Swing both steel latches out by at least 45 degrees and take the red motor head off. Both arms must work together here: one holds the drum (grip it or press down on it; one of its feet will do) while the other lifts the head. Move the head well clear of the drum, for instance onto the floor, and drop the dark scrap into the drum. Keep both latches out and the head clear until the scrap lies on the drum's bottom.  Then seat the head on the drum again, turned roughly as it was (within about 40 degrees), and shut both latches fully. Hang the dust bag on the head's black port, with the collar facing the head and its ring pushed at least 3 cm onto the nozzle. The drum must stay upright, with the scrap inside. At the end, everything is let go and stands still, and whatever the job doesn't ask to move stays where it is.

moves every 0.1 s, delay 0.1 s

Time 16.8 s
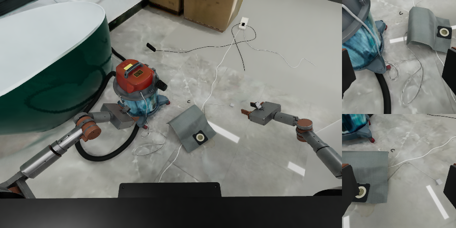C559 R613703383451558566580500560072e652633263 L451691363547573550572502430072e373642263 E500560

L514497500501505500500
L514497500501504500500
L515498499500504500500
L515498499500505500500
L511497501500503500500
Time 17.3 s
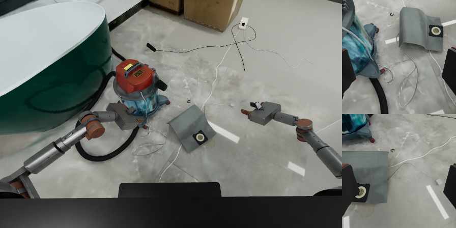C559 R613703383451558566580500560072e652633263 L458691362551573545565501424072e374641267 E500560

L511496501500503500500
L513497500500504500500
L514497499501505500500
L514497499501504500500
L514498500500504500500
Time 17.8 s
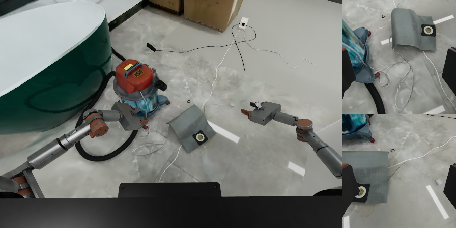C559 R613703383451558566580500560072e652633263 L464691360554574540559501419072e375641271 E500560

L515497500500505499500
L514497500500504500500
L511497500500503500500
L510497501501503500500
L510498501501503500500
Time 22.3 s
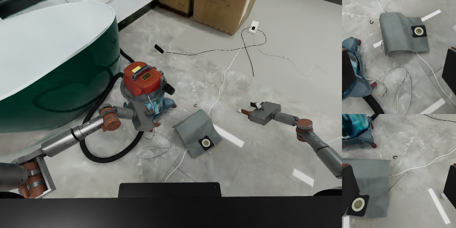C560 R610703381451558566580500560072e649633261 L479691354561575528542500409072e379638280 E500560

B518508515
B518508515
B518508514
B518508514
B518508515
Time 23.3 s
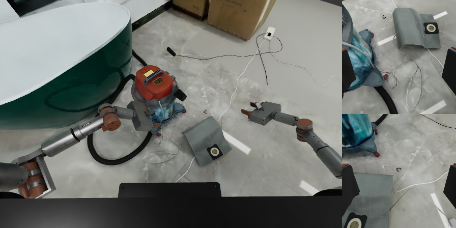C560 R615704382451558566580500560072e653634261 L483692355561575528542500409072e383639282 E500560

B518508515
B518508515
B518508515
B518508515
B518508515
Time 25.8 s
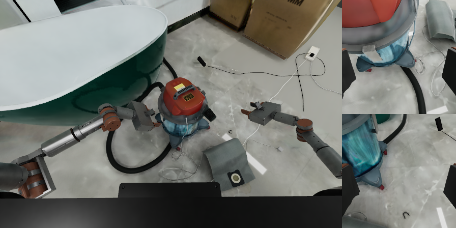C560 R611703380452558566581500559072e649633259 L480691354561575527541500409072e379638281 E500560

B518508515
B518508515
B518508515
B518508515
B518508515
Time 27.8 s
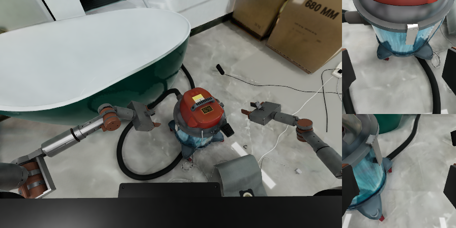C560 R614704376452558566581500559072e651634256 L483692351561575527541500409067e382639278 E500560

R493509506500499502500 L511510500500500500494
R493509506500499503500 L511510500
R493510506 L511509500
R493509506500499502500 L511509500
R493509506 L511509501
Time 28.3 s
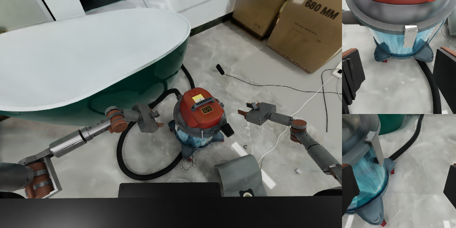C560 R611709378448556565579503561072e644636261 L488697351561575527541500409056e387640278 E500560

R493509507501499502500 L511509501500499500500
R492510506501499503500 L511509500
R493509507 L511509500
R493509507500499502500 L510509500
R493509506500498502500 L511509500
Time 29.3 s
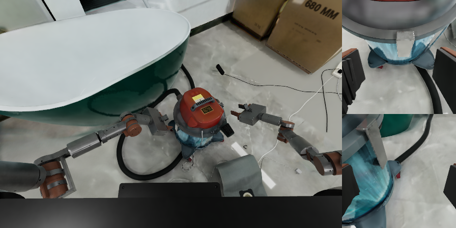C560 R604720384442552562576508565072e630635279 L500707351560575528542500409056e399640278 E500560

R493508507500499502500 L510509501
R495503506 L506505501
R494501508501500502500 L505503500
R495507505501499502500e497507509 L506505501e498510507
R495510504e497509510 L507508501e498511508
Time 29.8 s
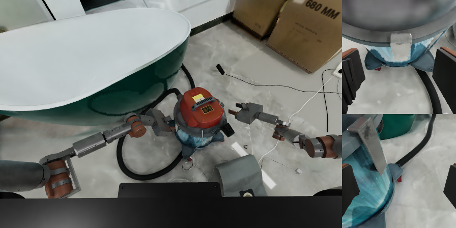C559 R598722392438550561574509567072e623630297 L501709356560575529544500410056e402639282 E500560

R495507506500500502500 L505507501
R495507504 L505506501
R496507503500499501500 L505506501500499500500
R496503505e499504510 L505504501
R497506504 L504506500e497508507
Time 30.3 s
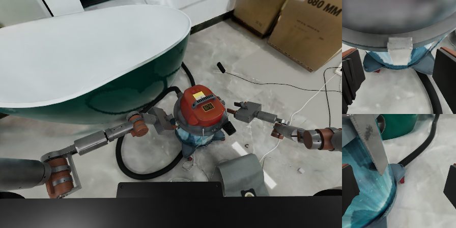C560 R599718389437548560573511568072e624625298 L507704352560575530544500410056e406635280 E500560

R498505503500499501500 L504503500e495507509
R497506500e500506505 L502505501
R498504501e497500508 L502504501
R499501502 L502502501
L502503501
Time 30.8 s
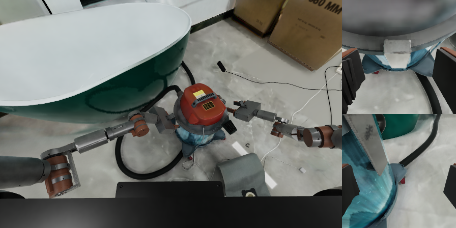C559 R595718394435548559572512569072e622625304 L506703356559575530546500411056e404636284 E500560

L502503501
L502503501
L502502501e497499507
L502502501e497499508
L501503501
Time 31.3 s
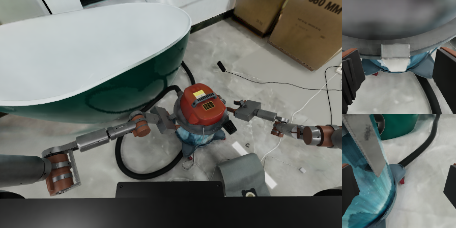C559 R595717395435548559572512569072e622624305 L508704356560574530546500411056e405635285 E500560

L502503501
L502503501
L502503501
L502503501
L502503501
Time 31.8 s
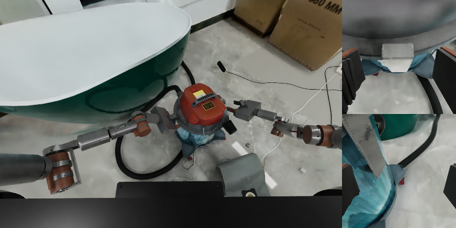C559 R595717395435548559572512569072e622624305 L508705357559575530546500411056e405634287 E500560

L501502500
Le497501504
Le497501504
hold
hold
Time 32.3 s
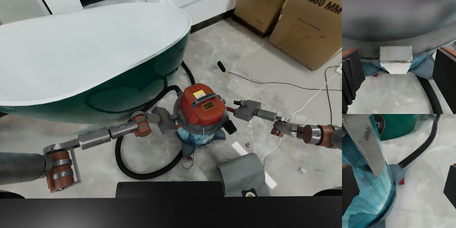C559 R595717395435548559572512569072e622624305 L509706357559574530546500411056e406634288 E500560

hold
R499501500 L500501500500500500490
R498502500 L501501500500500500490
R498503501
R497503501 L500501501
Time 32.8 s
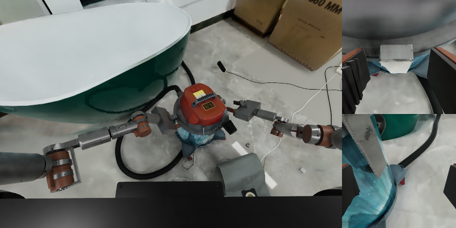C559 R595717395435548559571512569072e622624305 L508706357559575530546500411047e406634288 E500560

R498502501
R498502501
R499503501
R498503500 L500502500
R497502501
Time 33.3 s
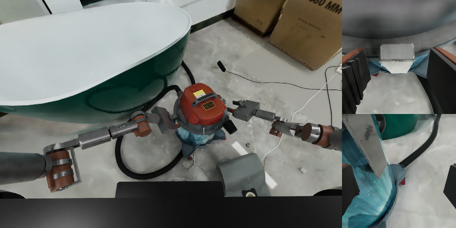C560 R596719394436548560572512568072e623625305 L511707356559575530545500411046e407634288 E500560

R497503501
R498503501 L500501500
R498503500 L500501501
R498502500 L500501500
R498502501
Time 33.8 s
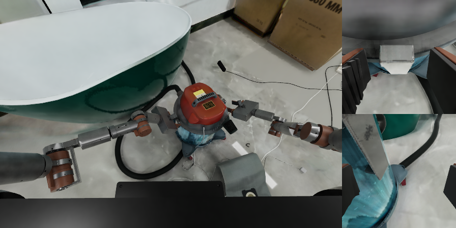C560 R595719394436548560572512568072e622625305 L511706357560575530545500411046e407634288 E500560

R498502501
R497502501 L501500501
R497503501 L501501501
R498503501
R498502501 L499502500
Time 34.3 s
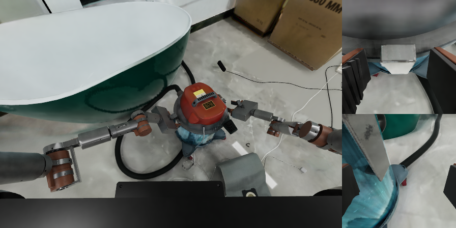C560 R594719394436548560572512568072e622624306 L511706357559575530545500411046e407634288 E500560

R498501502 L500500500
R498502502
R498502502 L501500500
R498502503 L501501500
R499502502
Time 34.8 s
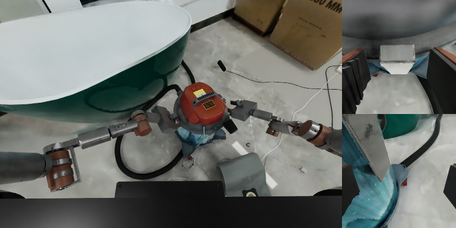C560 R593720395436548560572512568072e621624306 L511705357559575530545500411046e407634288 E500560

R499500502
R499501502
R499501503
R499501504 L500501501
R499501503
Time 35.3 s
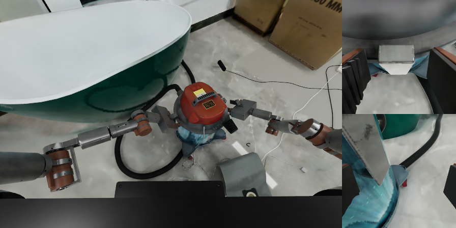C560 R592719396436548559572512568072e621624307 L511705357560575530545500411046e407634288 E500560

R499501503
R499501503
R499501503
R498501503
R498501503 L500500500
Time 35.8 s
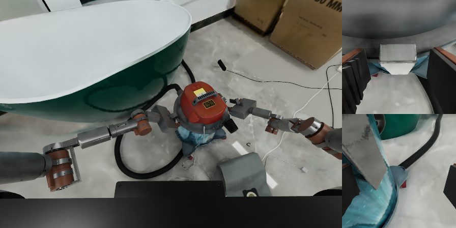C559 R595717401436548560572512568072e624622312 L514703361560575530545500411046e410633293 E500560

R499501503
R499501502 L501501500
R498500503
R498501503
R499501503 L500501500
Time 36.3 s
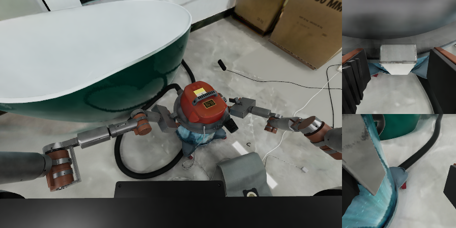C559 R594717402436548560572512568072e624621313 L514703361560575530545500411046e410633294 E500560

R499501503
R499501503
R499501503
R499501501 L501502501
L502502501
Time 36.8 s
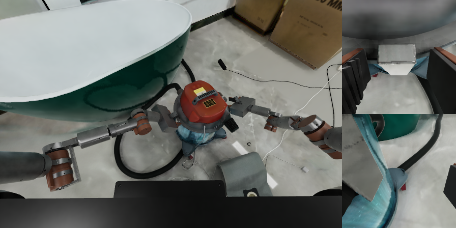C560 R589717398437548561573512567072e618622308 L510703358560575529543500410046e404634292 E500560

L502501502
L502501501
Re504497501 L501502501
Re504497501 L501502501
L500500500
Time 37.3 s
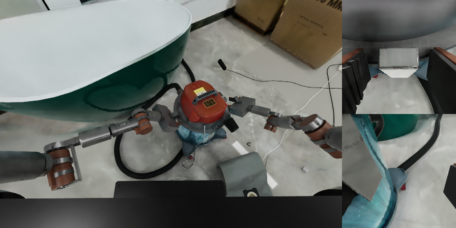C560 R590717399437548561574512567072e619621309 L510703358560574529543500410046e405634292 E500560

R500500500 L500500500
hold
R501501500 L499499500
L499498499
L500499499
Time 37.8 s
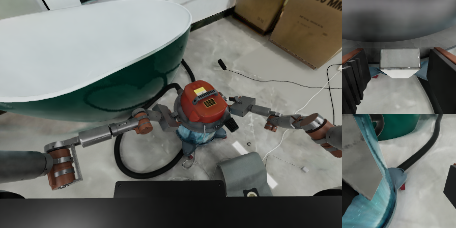C560 R590717399437548561573511567072e619621309 L511703359560574529543500410046e405634292 E500560

hold
hold
L499500500500500500474
L499499500500499500474
L500499499500499500491
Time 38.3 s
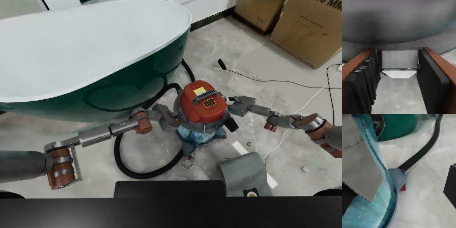C560 R589717399437548561573511567072e619621309 L510703359560574529543500410029e405634292 E500560

L500500499500500500493
L500501500500500500493
L500500500500500500493
R505500502500502500500 L495501497501500496506
R510500503500504500500 L490502495503500492500
R511500503500504500500e497506494 L486504494504500493500
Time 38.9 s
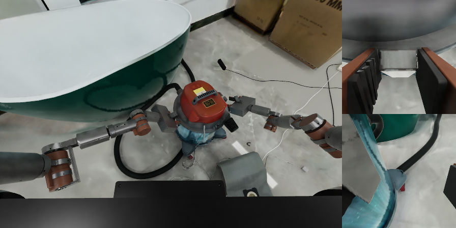C560 R590717399438547562575512566072e619621309 L509703358563572530543501410028e402635290 E500560

R512498504500504500500e493507491 L487505494503499493500
R509498502501504500500 L488506493503499492500
R510498502501505500500 L488506494503499492500
R511495503500505500500e480521475 L488506494502500493500
R509495502500504499500e477525473 L490507495502500493500
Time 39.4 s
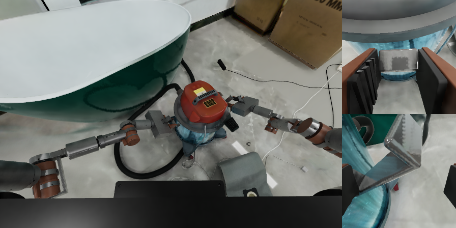C559 R600714407441546566578512561073e622623311 L509704359572559536544502410028e398638285 E500560

R508499499500504499500 L490507496502499494500
R506498500500503500500 L492506496502499495500
R506498501500503500500 L493506496502500496500
R507499502500504500500 L494506497501500496500
R506500501500503500500 L495505498501500496500
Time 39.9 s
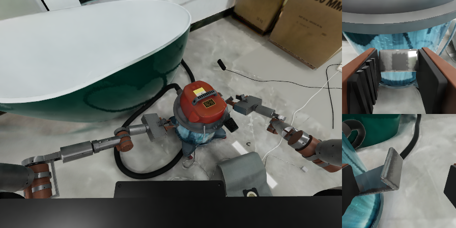C559 R604713408446547570582512555073e617629303 L506705358578548540545501411028e393638284 E500560

R506500501500503500500 L495505498501499496500
R505499501 L495505498501499497500
R504499501500502500500 L496505498501500497500
R504499501 L497504498
R503500501500502500500 L497504499500500498500
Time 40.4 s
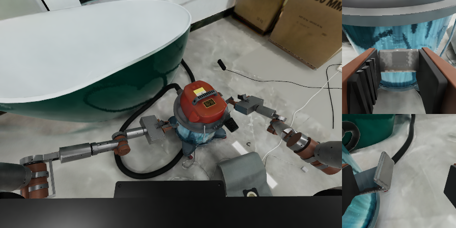C559 R607713408449547572585512552073e616630302 L504707357581541541545502411028e391638285 E500560

R503501501 L497503499
R503501500500502500500 L497503499500500498500
R503500501 L498503499
R503500501 L498503499500499498500
R502500501500501500500 L498503499
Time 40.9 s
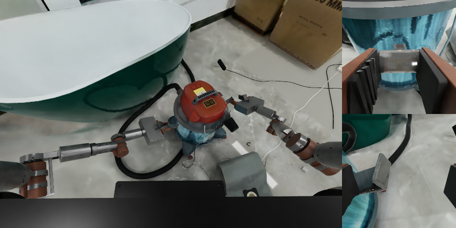C559 R608714408452547574586512549073e615631302 L503709356583538542545501411028e391637286 E500560

R503500502 L498503499500500498500
R502501501500501500500 L498502499
R503500501e498502498 L498503499500500499500e503502495
R503500501500502500500 L498503499501500498500e504503494
R503500501e497502497 L498504498
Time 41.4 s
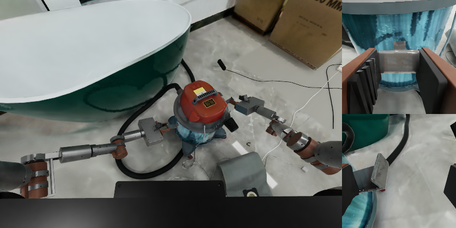C559 R609715409453547575587512547073e616630302 L502710356584535542545501411028e392638286 E500560

R502500500 L498503499500500498500
R502500500500501500500 L499502499
hold
hold
hold
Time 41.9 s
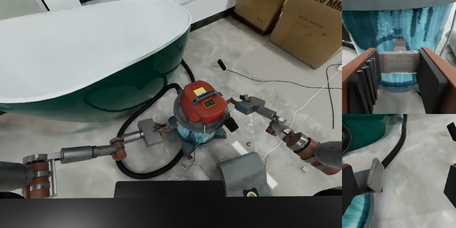C559 R610715410455547576588512546073e616631302 L501711356584532543545501411028e393638285 E500560

hold
R503498496 L500500500500499500527
R507497491 L500500500500499500527
R508497488 L500499500501500500511
R508498487
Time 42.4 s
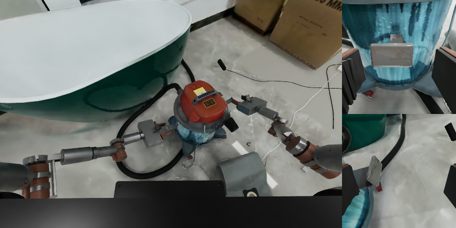C559 R613713408455547576589512545073e615632299 L501712354584533543545500411055e393638285 E500560

R508498488
R507498491
R506499490500500499460
R506500487500500499460
R506501486500499500460 Le502502494
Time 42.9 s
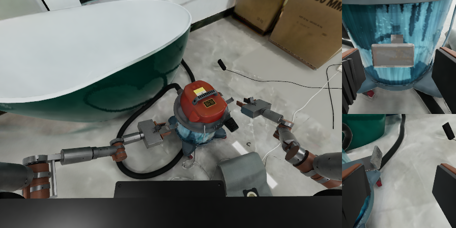C559 R616712403455547576589511545053e614636292 L501712355584533543545500411055e393638285 E500560

R506500486500499500472 Le503502494
R506500487500500500487
R502504489500499499500 L498494499500500500505
R498507491500498498500 L496488498500500500505
R498507492500497498500 L495486497
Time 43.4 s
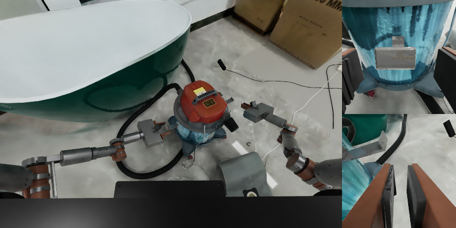C559 R618713396454547575588511547009e615639286 L500711355584533543545500411059e392639283 E500560

R498508491500497499500 L494487498
R497508491500497499500 L494487498
R498508491500497498500 L494486499
R498508491500497498500 L494486499
R498507492 L495488500
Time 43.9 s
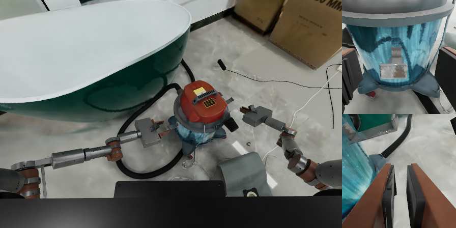C559 R616718391451548573585508552009e616639286 L498704353584533542545500411060e385639280 E500560

R497508492500498499500 L497488501500500501500
R496509491500497498500 L499486502499500502500
R497509490500497498500 L499484503
R497509490500497499500 L499484504500499502500
R496510490500497499500 L499485504
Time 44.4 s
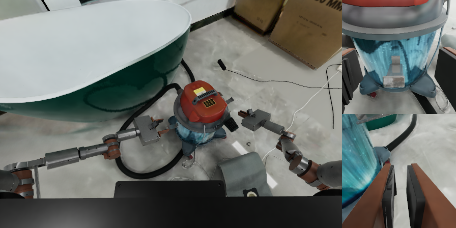C559 R615723386449549570583506556009e617639285 L498697352584536541544500410060e380639279 E500560

R496510491500497498500 L500484504500499502500
R497509491500497498500 L499485504499499503500
R498506494 L499488505
R497506494500498499500 L500489506500499501500
R496508493 L502488506500499503500
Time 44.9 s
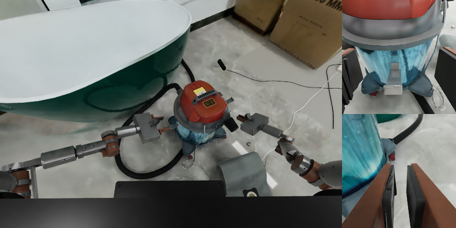C559 R613727382447551568580504560009e619639285 L499691352583540540544499410060e379638279 E500560

R496508493500498499500 L502486506499499503500
R495508493500497499500 L502484508499499503500e500496508
R496508493500497498500 L502484509500499503500
R496508493500497498500 L503484508500498503500
R495509493500497499500 L502485508500498503500
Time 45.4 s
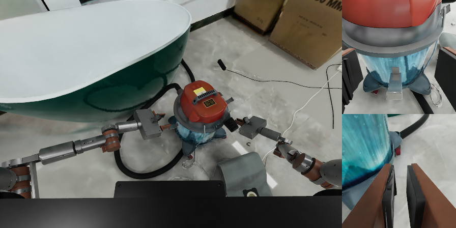C559 R611732378445552565577501564009e620638287 L500685353580546539544499410060e379637282 E500560

R496508494500498499500 L502486509
R495507496 L502486510500498503500
R493508497 L502485509499498504500
R492509497 L504483510500498503500
R492508497 L503484511500498502500
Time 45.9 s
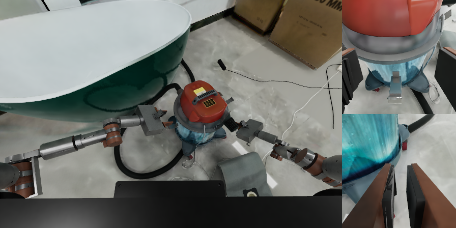C559 R607737374444553563575500566009e622636291 L503679354577551537544499410060e381636286 E500560

R492508498500499500500 L503484511500498502500
R493508499e501502506 L503485511500498503500
R493511497e498506502 L503486511500498503500
R494508498 L502488511500498502500e512506499
R494507500e496507499 L503489512500497502500e515510497
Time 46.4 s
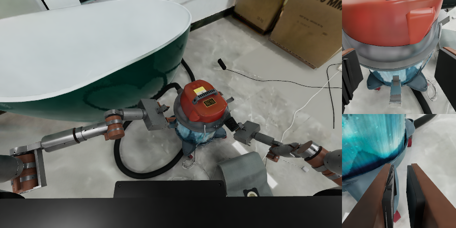C560 R600742367445553564575500566009e618635290 L502672352575556534541499409060e378635290 E500560

R491510499 L505489513500497501500
R489511499 L506489513501497502500
R490511499 L506488514500497502500
R490511499 L506489513500497502500
R490511499 L505489514500497502500e519508504
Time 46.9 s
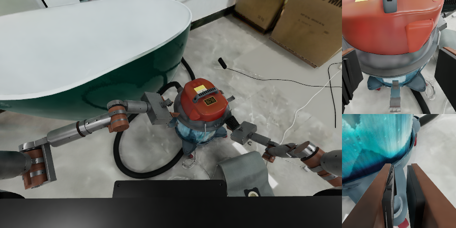C559 R593741371443553563574500567009e616634294 L504663356572560534543499410060e385632293 E500560

R490511499 L506488514500497502500e520508502
R492508499 L503491513500496500500
R497504499 L504493514501497500500
L506494515501497500500
L508492515502496499500e516500499
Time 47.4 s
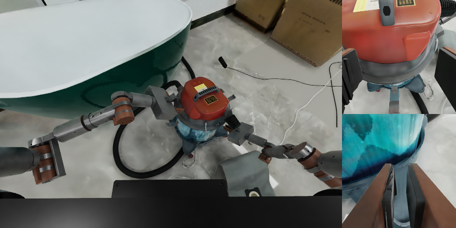C560 R591743367444553564575500566009e615635290 L511657355571563532541499409060e393631295 E500560

L508493515501496500500e517501498
L508493515501497500500
L508492515501497499500
L507493515501497500500
L508494516501497500500
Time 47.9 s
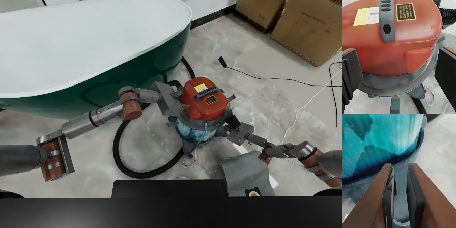C560 R591743367444553564575500566009e615634291 L517654358571562532541499409060e400630297 E500560

L509495516501496499500
L509496515501496500500
L509496515501497500500
L509495515501497499500
L508497515500497500500
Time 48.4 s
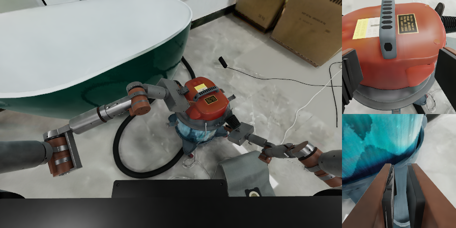C560 R591743367444553564575500566009e616634291 L524653361571562532541500409060e406627300 E500560

L508497515500497500500
L507496515501496500500
L507496513501496500500
L506497513501497499500e506494507
L505497513501497499500e504493508
